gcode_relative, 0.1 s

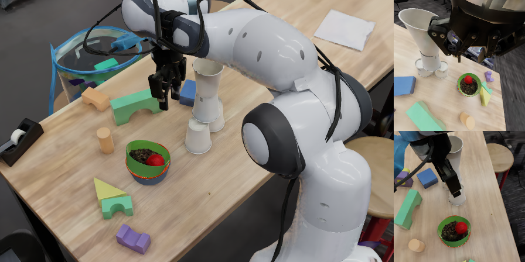R 533 -10 231, -28 17 -94, -46 84 29, 56. Camera -187 394 1130, 52 -35 -78, -56 -83 0

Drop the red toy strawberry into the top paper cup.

G91 G1 X-0.5 Y4.4 Z-9.6 A0.5 B0.5 C0.3 S55.3
